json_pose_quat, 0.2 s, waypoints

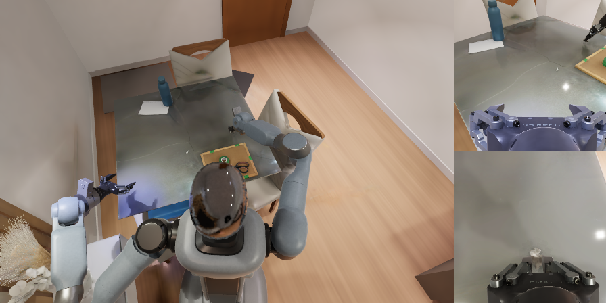R 735 -25 24, 47 17 -87, 34 -94 0, 17. L 298 459 202, 75 -28 -60, -36 -93 -2, 103. Camera -192 -31 1198, 55 3 -83, 4 -100 0
{"right": {"position": [0.735, -0.025, 0.024], "rotation": [0.042, -0.952, -0.166, -0.254], "gripper": 0.017}, "left": {"position": [0.298, 0.459, 0.202], "rotation": [0.074, 0.880, -0.165, 0.440], "gripper": 0.103}}

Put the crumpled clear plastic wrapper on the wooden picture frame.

{"right": {"position": [0.724, -0.025, 0.056], "rotation": [0.042, -0.952, -0.165, -0.256], "gripper": 0.000}}
